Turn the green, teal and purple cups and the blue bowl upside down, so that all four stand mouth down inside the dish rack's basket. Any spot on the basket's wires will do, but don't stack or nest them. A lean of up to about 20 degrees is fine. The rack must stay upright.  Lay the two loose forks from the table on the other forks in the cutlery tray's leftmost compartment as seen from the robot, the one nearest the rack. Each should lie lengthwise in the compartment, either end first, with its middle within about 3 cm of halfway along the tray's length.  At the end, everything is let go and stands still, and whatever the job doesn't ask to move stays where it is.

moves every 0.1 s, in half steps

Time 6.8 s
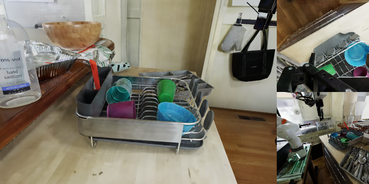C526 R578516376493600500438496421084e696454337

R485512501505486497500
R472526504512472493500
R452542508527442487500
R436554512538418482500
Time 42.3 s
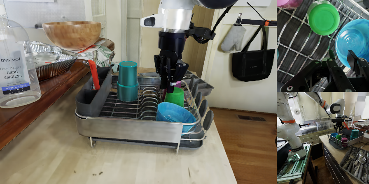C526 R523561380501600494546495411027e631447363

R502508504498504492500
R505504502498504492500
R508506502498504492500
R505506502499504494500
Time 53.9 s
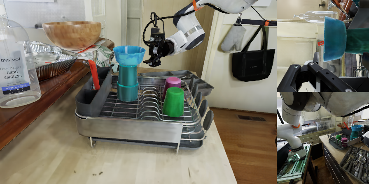C526 R507546436434499424497600501074e616482412

R502502495
hold
hold
hold
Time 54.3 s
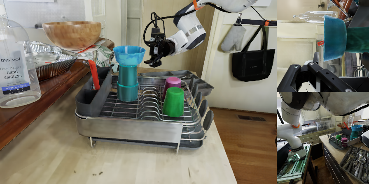C526 R507546435434499425498600501074e616481411

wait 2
R484500491502500499500
R470496478504500498500
R456496465
R450494454
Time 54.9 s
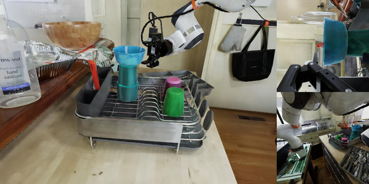C526 R504546433434500425498600502074e615481410

R456494453
R464496458
R473498467
R479498473
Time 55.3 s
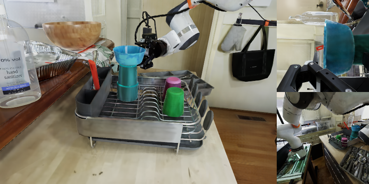C526 R496546426434501425499600503074e612480407

R488498482
R494496489
R501496497
R503496501
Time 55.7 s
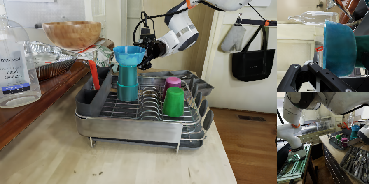C526 R495546424434501425499600502074e612480407

R503496501500500500487
R502496499500500500487
R503496501500500500460
R504498503500500500460
